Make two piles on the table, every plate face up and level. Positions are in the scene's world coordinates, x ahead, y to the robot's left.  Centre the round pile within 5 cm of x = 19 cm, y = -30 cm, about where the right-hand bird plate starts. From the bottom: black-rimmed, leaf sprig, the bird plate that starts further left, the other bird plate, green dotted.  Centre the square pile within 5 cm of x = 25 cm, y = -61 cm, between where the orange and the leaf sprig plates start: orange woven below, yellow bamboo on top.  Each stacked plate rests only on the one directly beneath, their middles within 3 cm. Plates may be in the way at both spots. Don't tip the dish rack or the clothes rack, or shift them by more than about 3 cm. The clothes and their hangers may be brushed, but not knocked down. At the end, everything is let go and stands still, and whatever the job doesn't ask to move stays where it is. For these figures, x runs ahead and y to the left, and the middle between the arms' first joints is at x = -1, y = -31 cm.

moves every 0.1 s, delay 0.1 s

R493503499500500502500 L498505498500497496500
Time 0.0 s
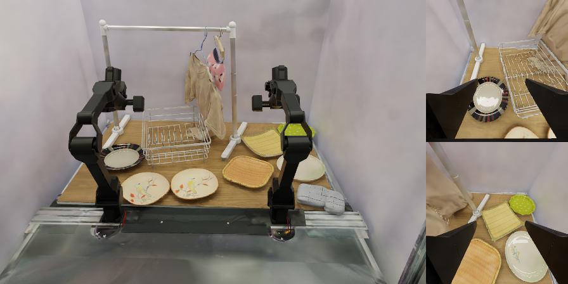C532 R562639543503564576600498498087 L407641542498565576600501502087

R487506497500500505500 L496510495500493492500
R472513492499499510500 L492523489500486483500
R462518489499498514500 L489531485500480476500
R451525482498498518492 L486543480500473468493
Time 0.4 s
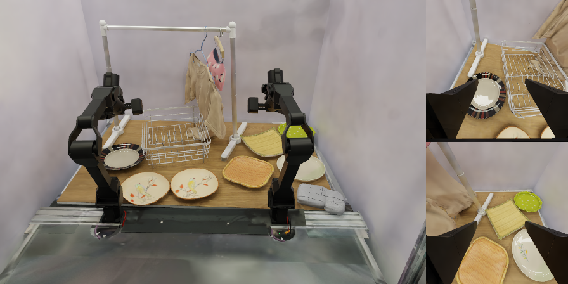C532 R557641542499565576600504498086 L405645540497565576599491512086

R446528477496498521492 L485548477500469463493
R445529472494498522493 L484551475500467461493
R448530469493499522500 L485551475500466461500
R451530464491499521492 L487551474501466461493
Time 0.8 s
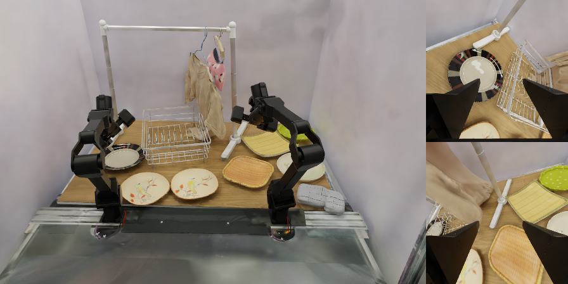C532 R534654531477566571594534499073 L399666529496567574563444554076

R453530462490499521500 L488551474501466461500
R457531458488498520491 L491547480501474469500
R460531456487499519500 L494544485501481478500
R465532452484499518492 L498532493501490489500
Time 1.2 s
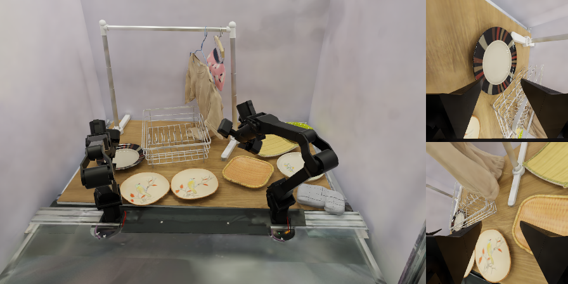C532 R516666515458567561581558493064 L394685520496568573505427568070

R468533450483499517500 L499522497501496496500
R475533448482499516492 L499509500
R477532447481499515500 L499503500
R485532457484499511495
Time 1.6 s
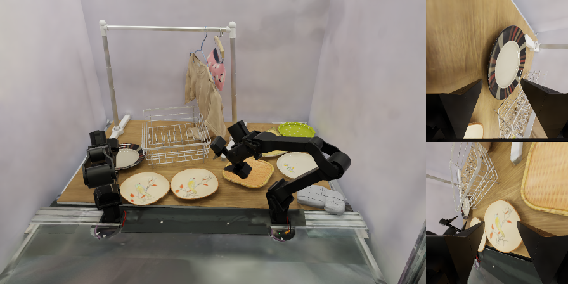C532 R504679494442568544567571478055 L394693518496568573495426568070

R490534466487499508500
R496527483493500504500
R498521493
R500510499
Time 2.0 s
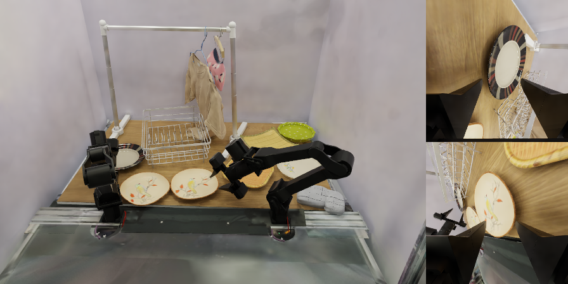C532 R501691483436569534560573467053 L394693518496568574495426568070

R500504500
hold
hold
hold
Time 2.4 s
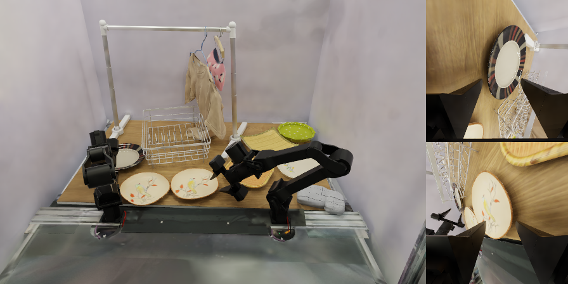C532 R501693483436569534560573467053 L394693519496568574495426567070

hold
R500501501
R500503502
R500503502
R501504501
R501504502500499500500
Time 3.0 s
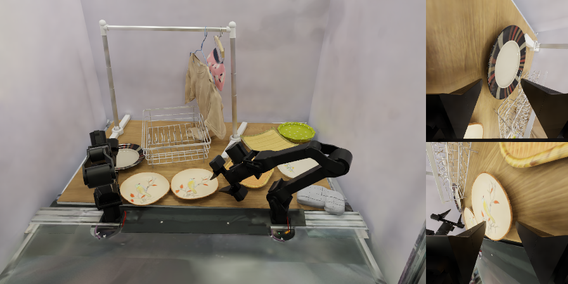C532 R501694483436568534560573467053 L394693519496568574495426567070

R501503502
R500504501
R500504500
R500506500
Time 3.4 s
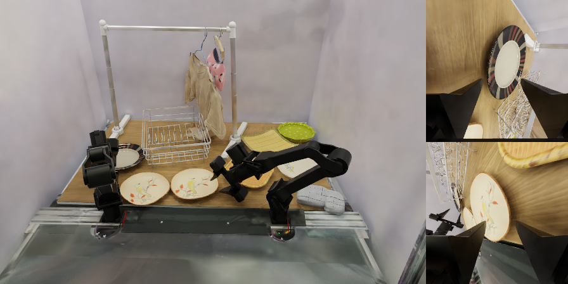C532 R501696484435568533560573468053 L394693519496568574495426567070

R500505500
R500504500
R501504500
R500505500
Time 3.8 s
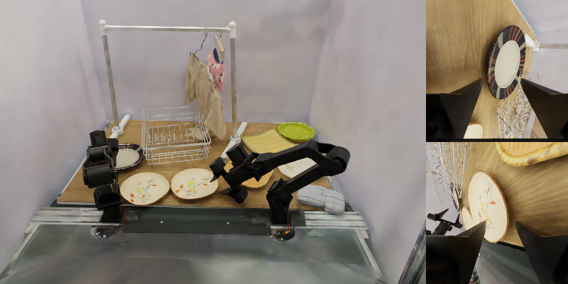C532 R501697484435568533560573468053 L394693519496568574495426567070

R500505499
R500504500
R500504500
R500503500
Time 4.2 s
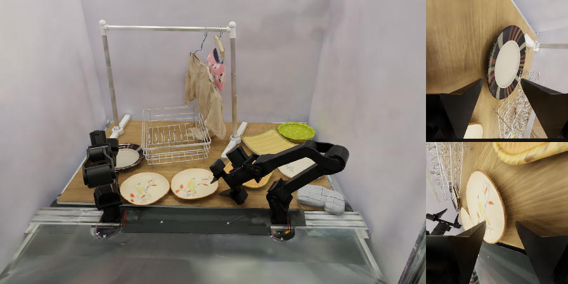C532 R501699484435568533560573468053 L394693519496568574495426567070

R500502501
R501503500
R501503500
R500503500
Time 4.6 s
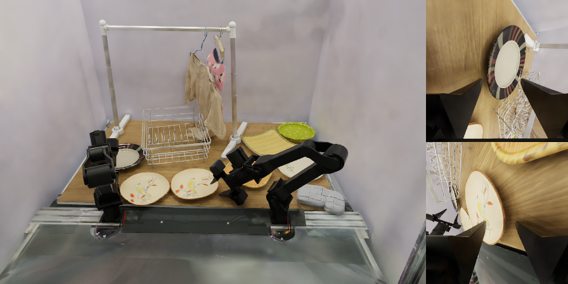C532 R501700484435568533560573468053 L394693519496568574495426567070

R500503500
R500503500
R500503500
R500502500
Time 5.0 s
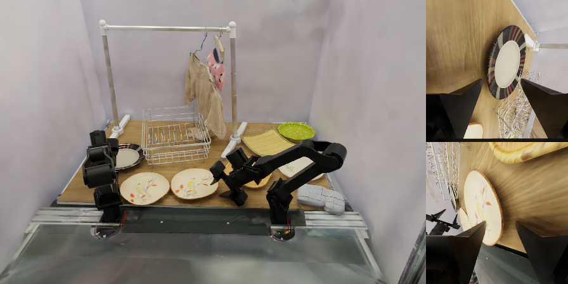C532 R501701484435568533560573468053 L394693519496568574495426567070

R501503500
R501503500
R500500500
hold
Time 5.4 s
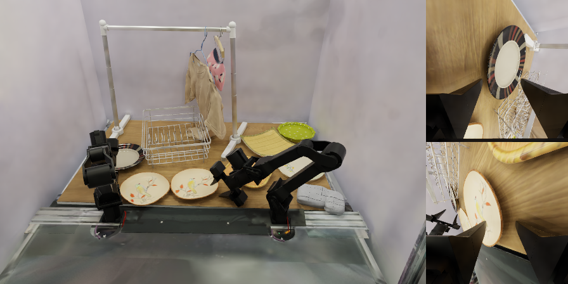C532 R501701484435568534560573468052 L394693519496568574495426567070

hold
hold
R499498501
R498496502
R493496504
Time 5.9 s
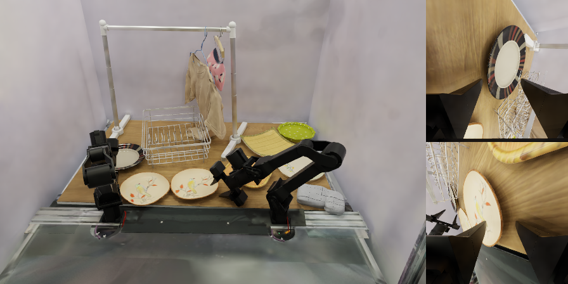C532 R501701484435568533560573467052 L394693519496568574495426567070

R489498506
R488499507
R488499506
R488499506
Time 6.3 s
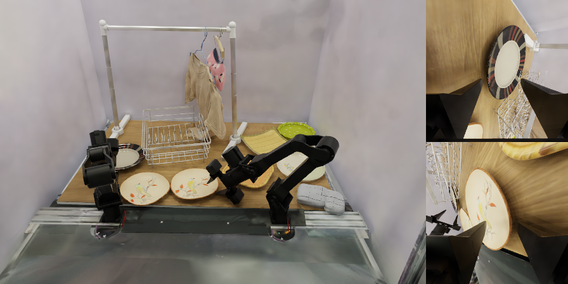C532 R498701486435569533560573467052 L394693519496568574495426567070

R488499506
R491499505
R494500504
R500500500500500500460
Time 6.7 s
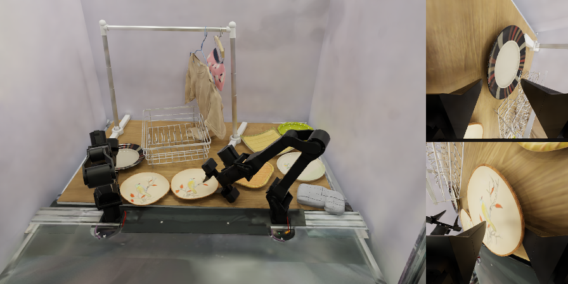C532 R493701488435569533561573468052 L394693519496568574495426567070

R505500498500500500460
R504500498500500501462
R501499500500500501484
R500499500500500500493
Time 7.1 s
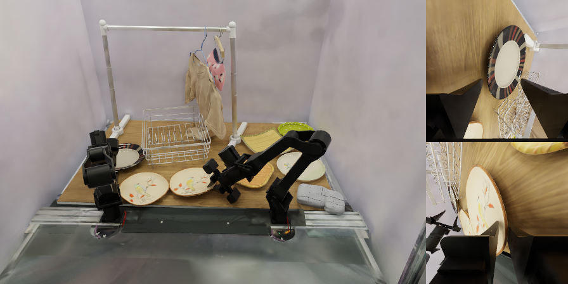C532 R495701488435569533561573467008 L394693519496568574495426567070

R499498500501500500493
R499498500500500501493
hold
hold
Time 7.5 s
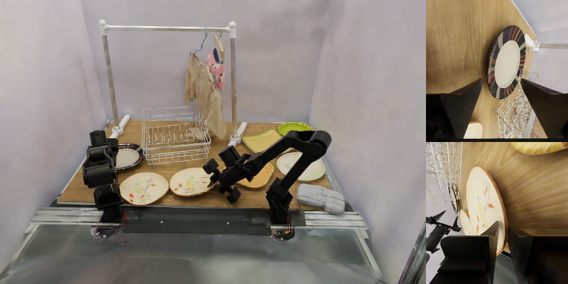C532 R495701488435569533560573467008 L394693519496568574495426567070

hold
hold
L500501501
L499503502
L499504502
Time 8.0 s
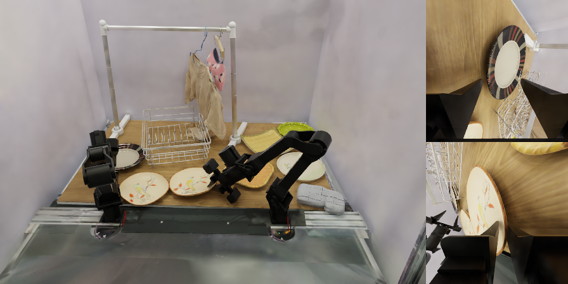C532 R495701488435569533560573467008 L394693519496567574495426567070

L500505502
L500505502499501501500
L500505501
L499505500
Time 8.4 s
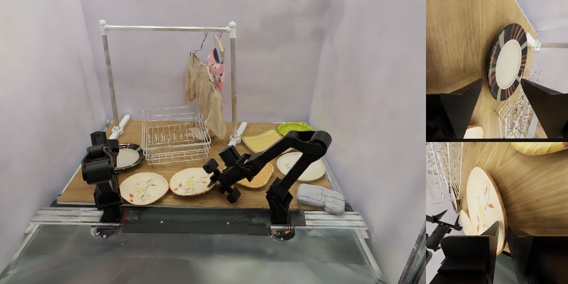C532 R495701488435568533560573467008 L394695520497568573496426568070

L500505500
L500504500
L500504500
L500505500
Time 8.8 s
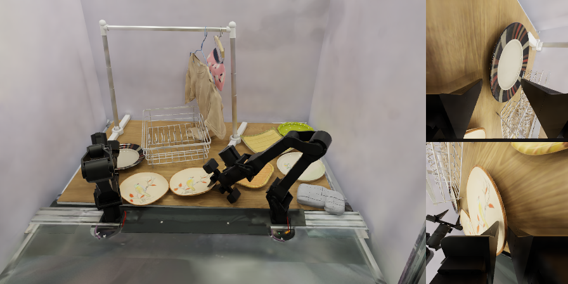C532 R495701488435568533560573467008 L394696520497568573497427568070

L500505500
L500503500
L500503499
L500503499
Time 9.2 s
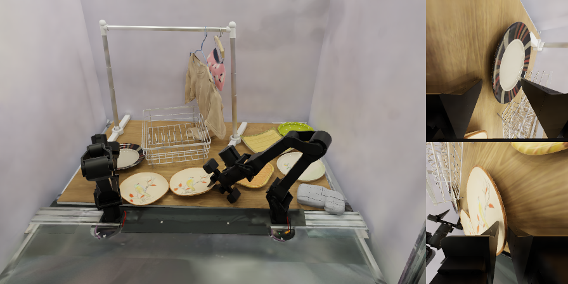C532 R495701488435568533560573467008 L394698520497568573497427568070

L500503499
L500502500
L500503500
L500503500
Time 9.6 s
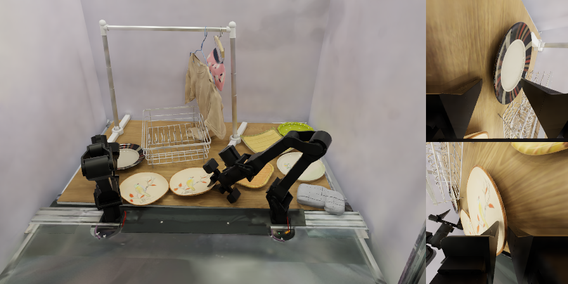C532 R495701488435568533560573467008 L394698519496568573496427568070

L500503500
L500503500
L500503500
L500500500
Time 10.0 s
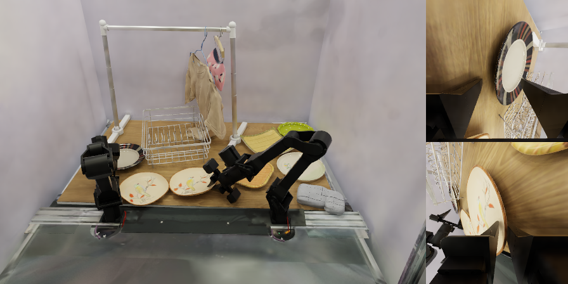C532 R495701488435568533560573467008 L394699520496568573497426568070

hold
hold
hold
L500498502
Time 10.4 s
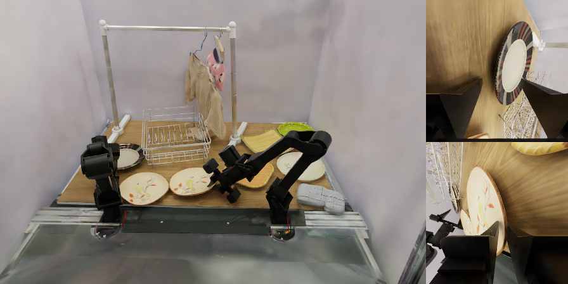C532 R495701488435568533560573467008 L394699520496568573497427568070

L500496503
L499497507
L499499510
L499499511
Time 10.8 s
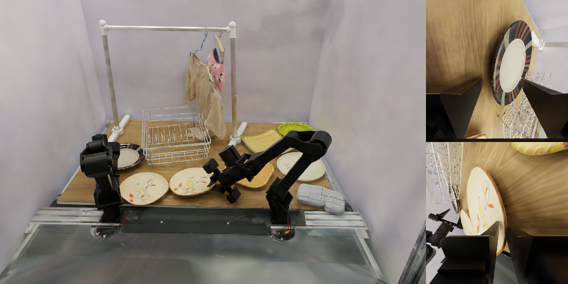C532 R495701488435568533560573467008 L394698521497568573497427568070

L499500511
L500500511
L500500511
L499500509
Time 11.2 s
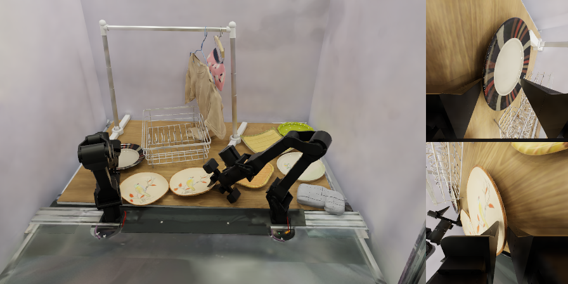C532 R495701488435568533560573467008 L394698525497568573497427568070

L499500507
L500500498500500500460
L501500489500500500460
L500500491500500500460
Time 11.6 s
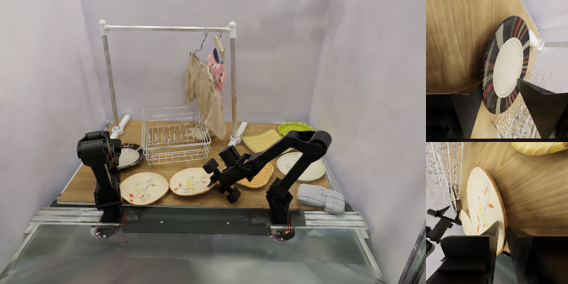C532 R495701488435568533560573467008 L394699527496568573497427568057

L500500497501500500465
L500499501501500500486
L500500500500500500493
L500501499499500500494
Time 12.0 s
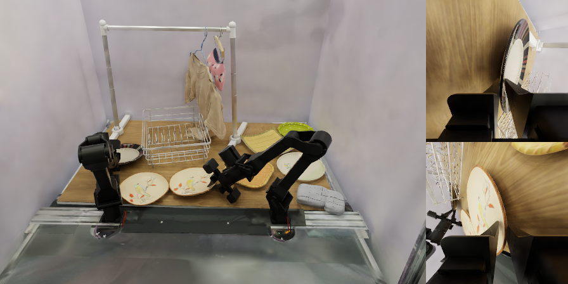C532 R495701488435568533560573467008 L393698525496567574497426567006

L500501499500500500494
L500501500500500500494
hold
hold
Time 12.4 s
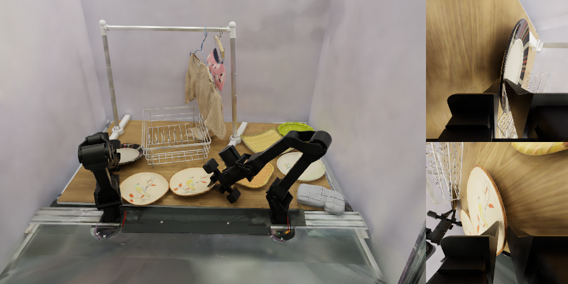C532 R495701488435568533560573467008 L393698525496567574497426567006

hold
hold
R505495497501500500493 L500498493
R510490495501500501493 L499497485
R510476494504500506493 L498495477
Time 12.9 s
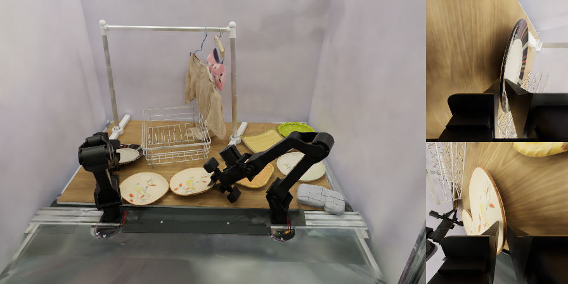C532 R495699487434567534559574468007 L393697524496567574497426567006

R508465495506501510494 L498495472501500500495
R513458496507503512495 L499491474503500500495
R518455498508504514495 L500487477504499500495
R535461500507510512495 L501471486508498501495
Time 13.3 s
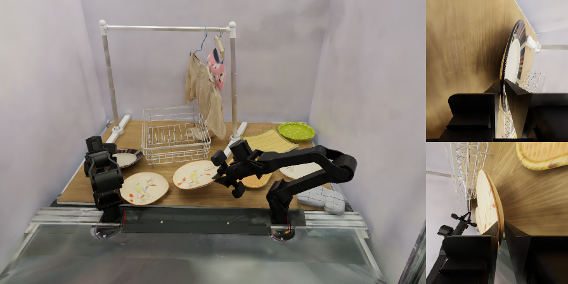C532 R500686485427556540549583473006 L393695513496566575496425566005

R548468501506514509495 L502458493512496501496
R555479514505522505495 L499443496515492502496
R555486526504528503495 L496433496517489503495
R554491533502533502495 L496433496516489503495
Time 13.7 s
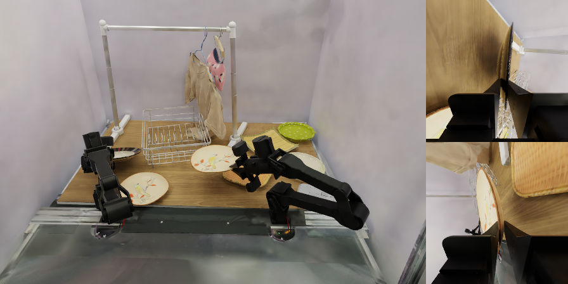C532 R519675489434545560533589469006 L393679510490555583492416554005

R556495536501535501495 L496439496514489503495
R552497529501531500495 L510456500510499502495
R548498521501527500495 L524469504507508501495
R533498512501518500495 L544484505504520500495
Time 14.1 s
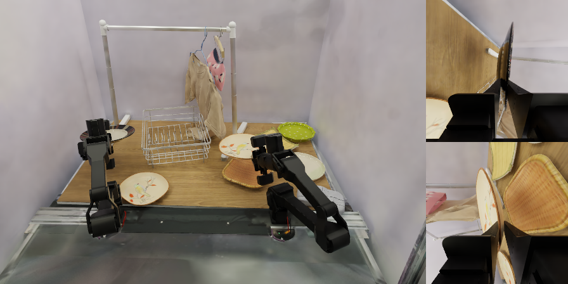C532 R540673502467543584515590460006 L395660510481542589492409541005

R522498507501512500495 L558491504502528500495
R509499502500505500495 L564495498502531500495
R504499501 L567495492502533500495
L565495482502533500495
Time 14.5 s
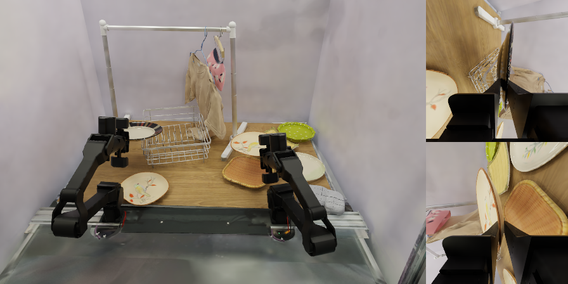C532 R548673504480543588509590458006 L415658511511541590505409541005

L562495476502533500495
L558494468502533499495
L555495463501533499495
L552499458501530499495
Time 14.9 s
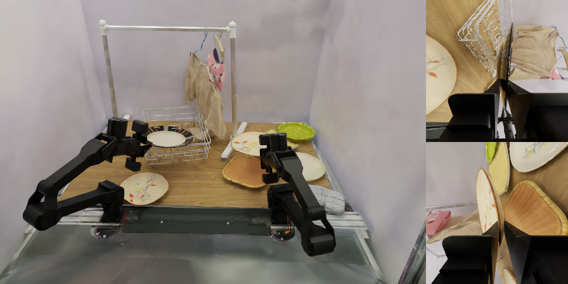C532 R548673504480543588509590458006 L440658502550541576523409534005

L550505455500527500495
L546519465498515502495
L542531476497505503495
L538539487496500505495
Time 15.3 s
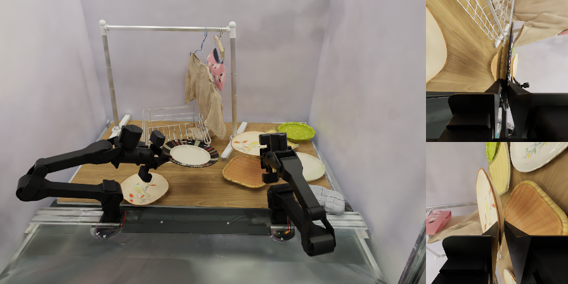C532 R548673504480542588509591458006 L460662484574544552537410523005

L534544495495499507495
L523540499493497508495
L513537501492495510495
L505530501490492511495
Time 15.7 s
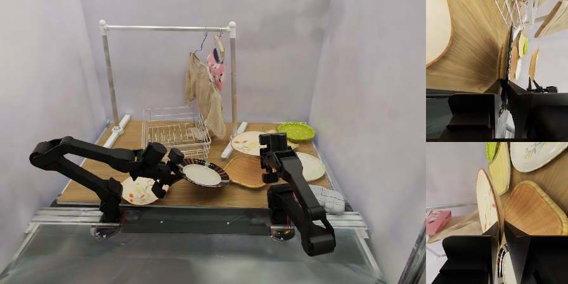C532 R548673504480542588509591458006 L472683481565558549548419532005

L501525500489491512495
L499520499488491512495
L498518498488491512496
L498518498492495509496
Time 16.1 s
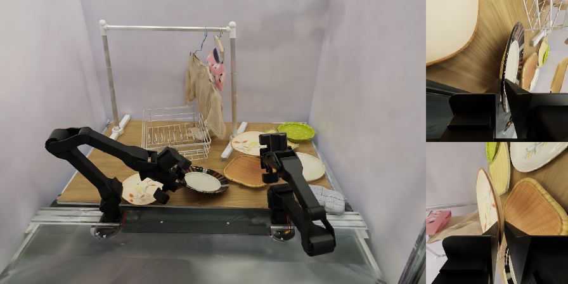C532 R548673504480542588509591458006 L473693481548575546556433550005

L499518499495498506494
L499518500496500504493
L499516499497500503492
L498511499498500502491
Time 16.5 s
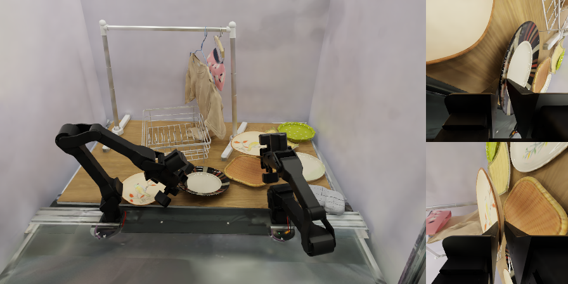C532 R548673504480542588509591458006 L472698481541581543558441556010

L498505500499500501490
L499502500499501500489
L499502499
L499502499
